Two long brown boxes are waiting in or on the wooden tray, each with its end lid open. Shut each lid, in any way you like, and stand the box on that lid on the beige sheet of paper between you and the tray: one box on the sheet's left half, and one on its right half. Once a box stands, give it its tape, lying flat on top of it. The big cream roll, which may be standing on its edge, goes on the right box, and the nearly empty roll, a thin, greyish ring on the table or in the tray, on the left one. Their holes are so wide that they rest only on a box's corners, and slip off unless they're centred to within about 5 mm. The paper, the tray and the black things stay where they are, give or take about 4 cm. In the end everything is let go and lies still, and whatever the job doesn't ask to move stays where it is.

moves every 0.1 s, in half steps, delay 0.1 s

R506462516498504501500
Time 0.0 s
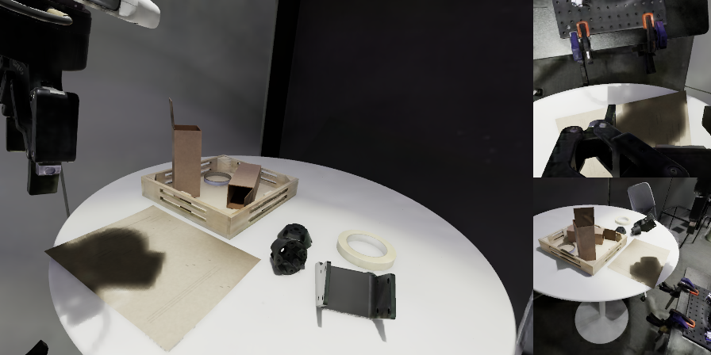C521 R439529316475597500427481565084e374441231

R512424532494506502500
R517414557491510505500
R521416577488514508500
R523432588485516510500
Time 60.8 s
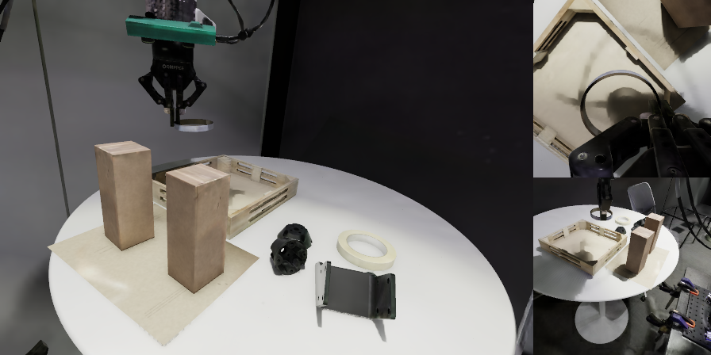C521 R453526391502600501402502481003e403435282

R453468433500520506497
R450470430500520506497
R443468422498524504497
R452470438498518504497
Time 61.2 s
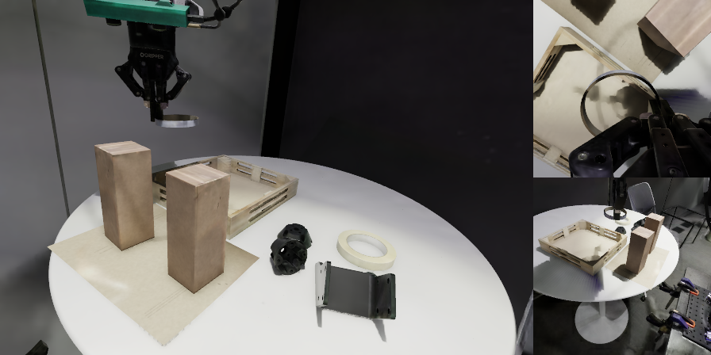C521 R448523380501600501400501494003e396433273

R448470434498518504497
R444472432498518504497
R443474430498518504497
R453476448501512504497
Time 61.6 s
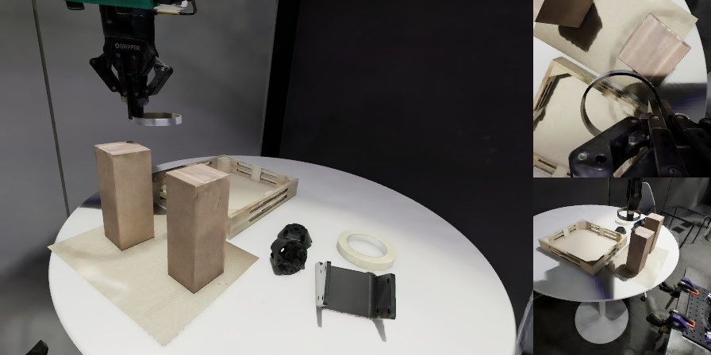C521 R442521370502600500400502505003e389432264

R455484454501510504497
R459490461501510504497
R460496466500510506497
R464494476500506506497
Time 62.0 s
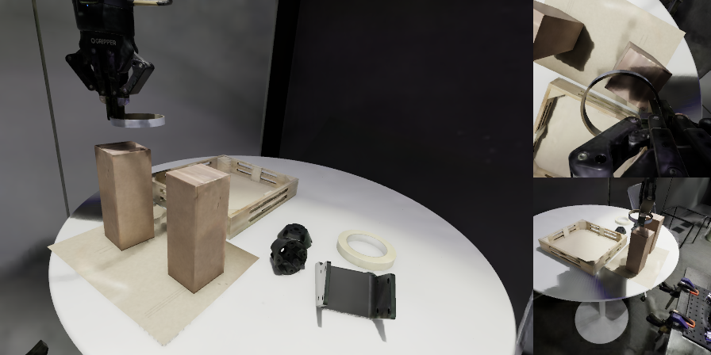C521 R438521362502600499401502512003e383433257

R471498488
R476500497
R479502503501500504497
R481502508
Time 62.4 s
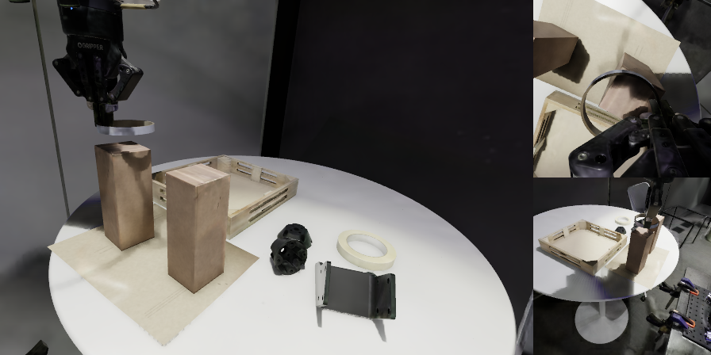C521 R436523358501600498401501515003e381434254

R482502513
R483502514
R483498514
R485492516
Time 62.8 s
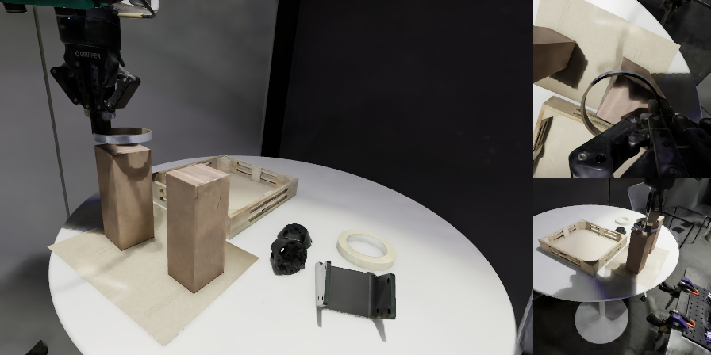C521 R436526357501600498401501516003e381434254

R486488517
R484484519
R486482520
R489484518
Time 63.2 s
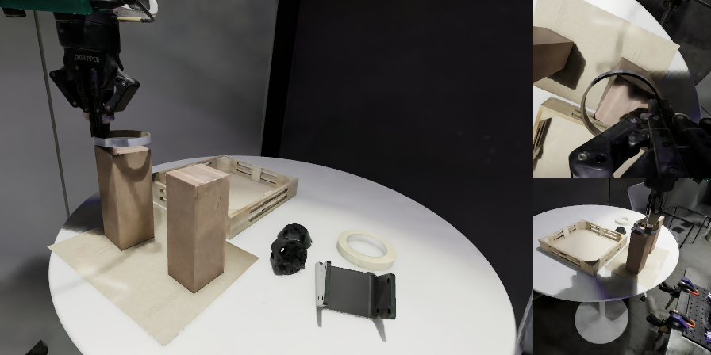C521 R435527357500600498401501516003e381434254

R493486514
R498490510
R498496504
hold
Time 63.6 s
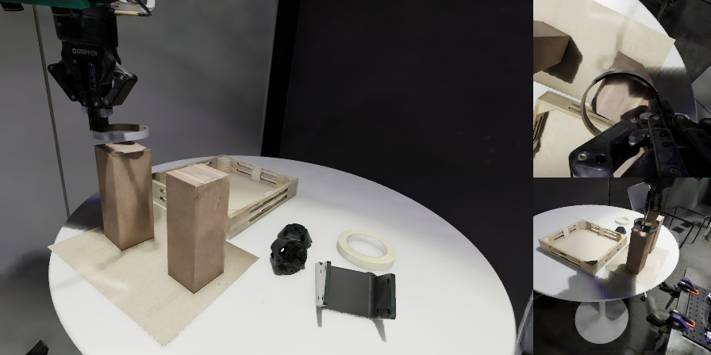C521 R434525359500600500401500516003e380434253

hold
hold
hold
hold
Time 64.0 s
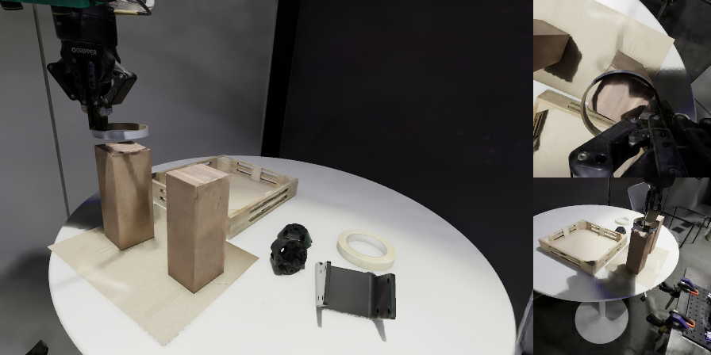C521 R433525359500600500401500515003e380434253

hold
hold
hold
hold
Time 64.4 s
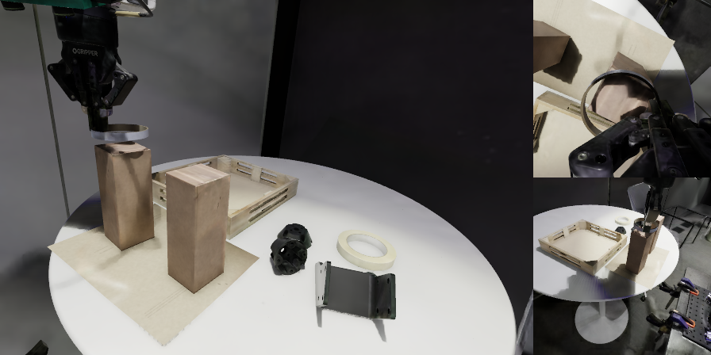C521 R434525359500600499401500515003e381434254

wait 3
R501506502
R503512503
R503518503
R504520505
R504522505
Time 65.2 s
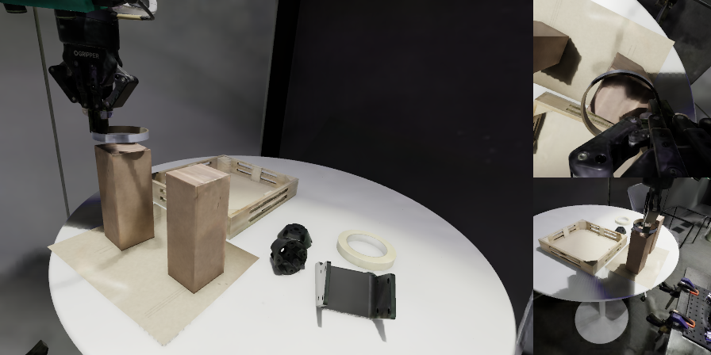C521 R434526359499600498401499515003e381433255

R505524506
R505520506
R505516506
R505512503
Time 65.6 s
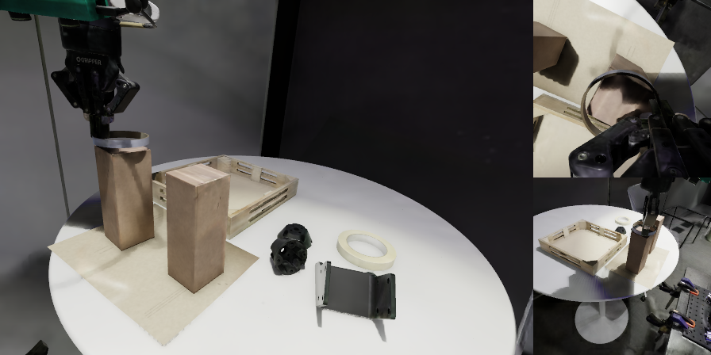C521 R434528359498600497401498514003e382433256

R504508502505502496497
R504508502505502496497
R504508502505502496497
R503508500
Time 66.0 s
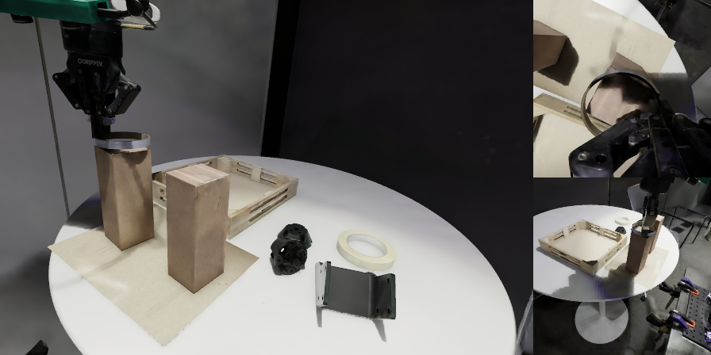C521 R434529360498600498401499515003e382433256

R502506499
hold
hold
R497496497
